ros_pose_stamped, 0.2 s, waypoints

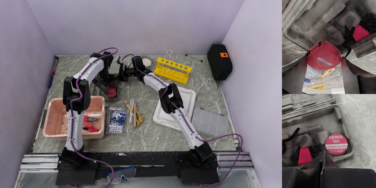R 514 145 38, 7 96 -27, 98 -11 -15, 0. L 411 173 65, 1 7 -100, 79 -62 -4, 60. Camera -166 9 965, 52 -3 -86, -2 -100 2
right_pose: {position: {x: 0.5136, y: 0.1448, z: 0.0384}, orientation: {x: -0.623, y: -0.496, z: -0.408, w: 0.446}}
right_gripper: {position: 0.0000}
left_pose: {position: {x: 0.4108, y: 0.1734, z: 0.0647}, orientation: {x: -0.899, y: -0.437, z: -0.022, w: 0.031}}
left_gripper: {position: 0.0604}

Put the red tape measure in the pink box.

right_pose: {position: {x: 0.5166, y: 0.1410, z: 0.0342}, orientation: {x: -0.634, y: -0.490, z: -0.403, w: 0.441}}
left_pose: {position: {x: 0.4096, y: 0.1738, z: 0.0926}, orientation: {x: -0.897, y: -0.440, z: -0.037, w: 0.017}}
left_gripper: {position: 0.0193}
